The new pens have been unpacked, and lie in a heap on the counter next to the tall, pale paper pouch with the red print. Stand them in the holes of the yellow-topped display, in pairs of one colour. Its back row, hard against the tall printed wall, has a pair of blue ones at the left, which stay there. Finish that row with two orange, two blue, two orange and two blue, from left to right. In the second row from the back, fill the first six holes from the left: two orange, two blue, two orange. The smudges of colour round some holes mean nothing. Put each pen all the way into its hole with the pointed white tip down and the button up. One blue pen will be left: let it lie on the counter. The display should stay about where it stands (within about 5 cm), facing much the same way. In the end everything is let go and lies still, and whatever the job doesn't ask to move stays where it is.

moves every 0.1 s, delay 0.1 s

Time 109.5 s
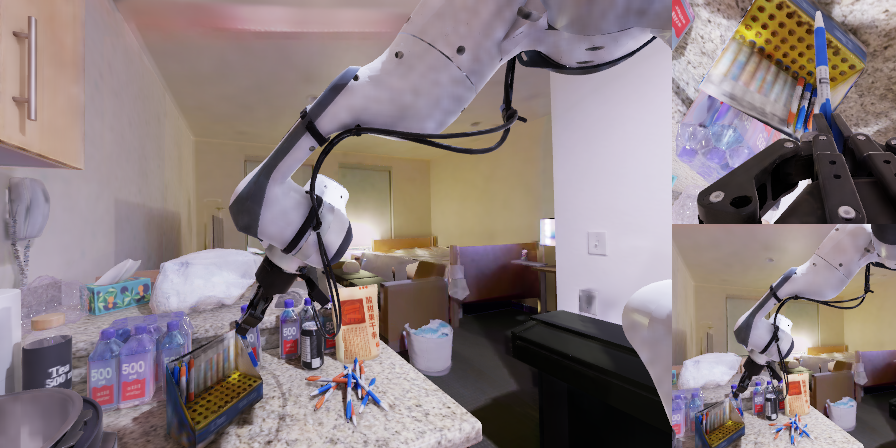C500 R451553377444581516508524403008e561448297

R474503518488511518492
R469505522489510519492
R467507527492507518492
R468509529495505515492
R471509528497503512492
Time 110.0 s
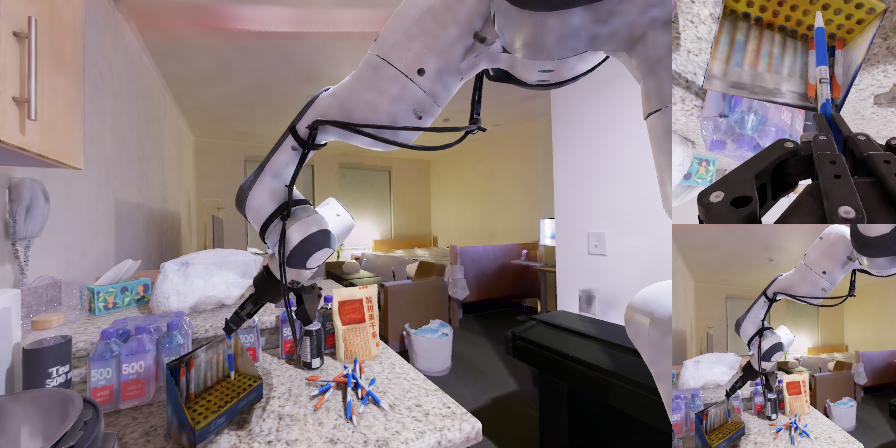C500 R442554381429569514489508401008e553451301

R475508523498502509492
R479507519499500506492
R483506516500500505492
R488503513501500504492
R491503511501499503492
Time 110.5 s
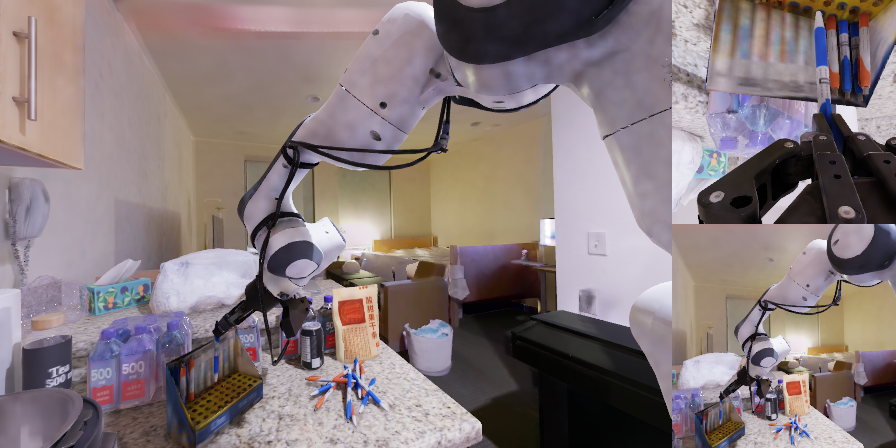C500 R434558386424563513485503401008e545455305

R493502510
R493502510
R494503509
R494503509
R496502508
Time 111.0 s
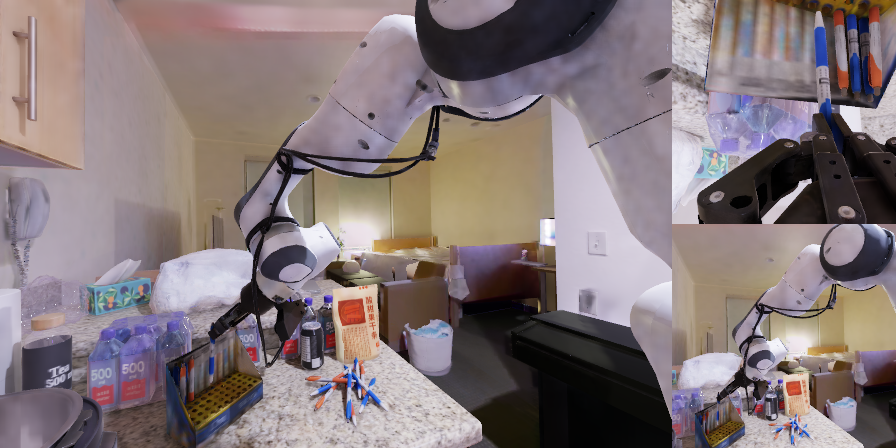C500 R430559388423562514485503401008e541458307

R498500507
R500499506
R501498506
R501498505
R501498505
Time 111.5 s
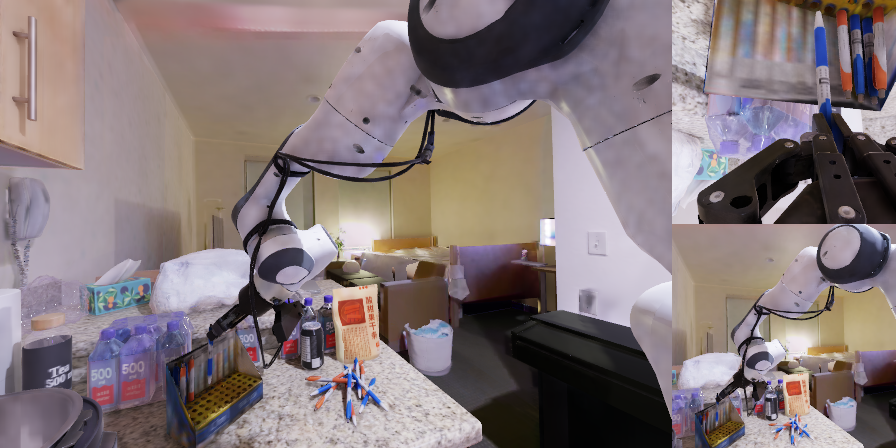C500 R429560389423562514485503401008e540459308

R501498505
R501499503
hold
hold
hold
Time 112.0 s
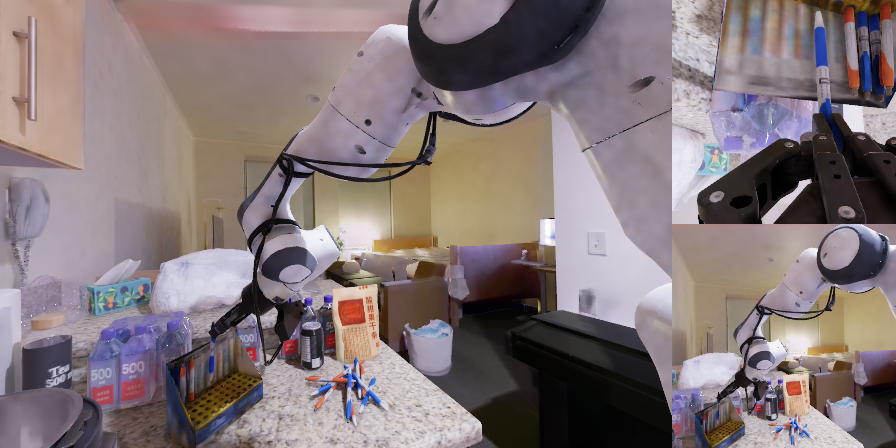C500 R430560390422561513486504401008e541459309

hold
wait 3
R497503500
R494505499
R492506499
R493508499
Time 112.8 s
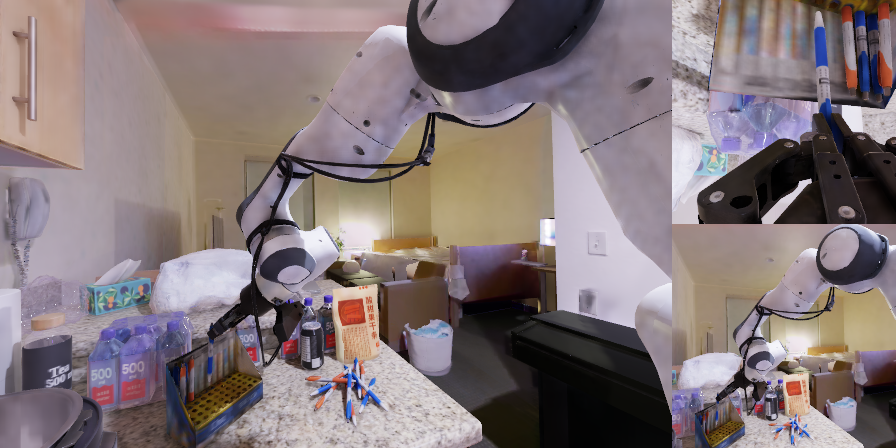C500 R429560390422561513486504401008e540459309

R494509500
R495509500
R495509500
R496508500
R497506500
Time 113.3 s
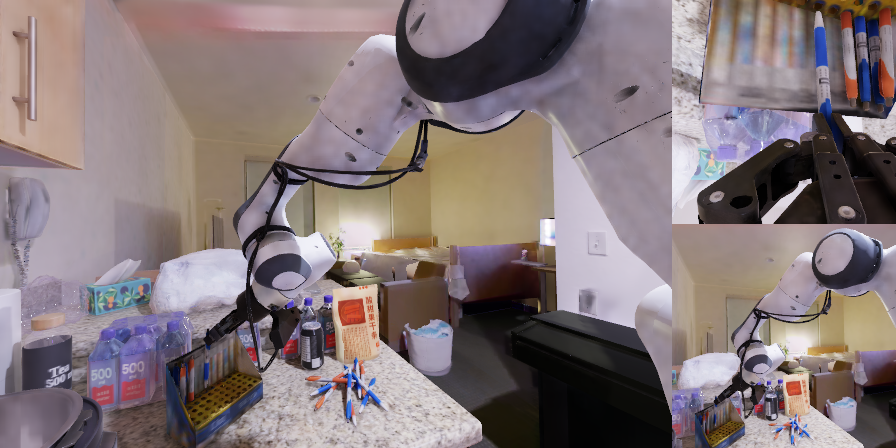C500 R427563390422561513486503401008e538460310

R498503500
hold
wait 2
R499501500
R499503500
R499504500
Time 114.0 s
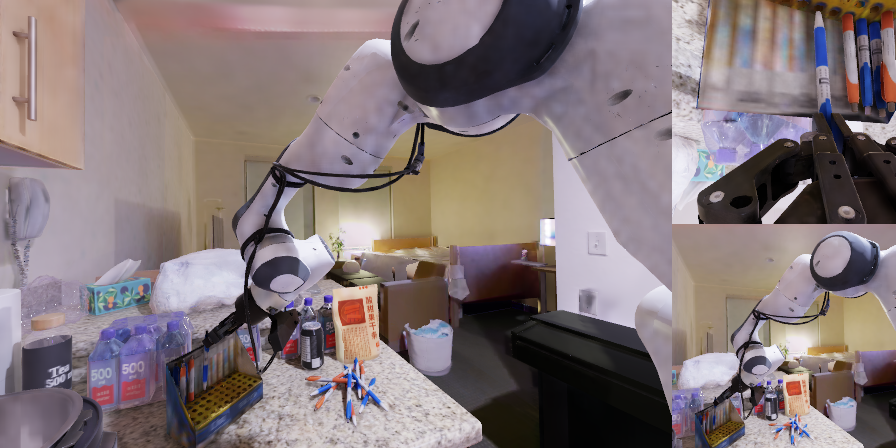C500 R427564390422561513486504401008e537461310

R499505500
R499505500
R499505500
R500505500
R500505500
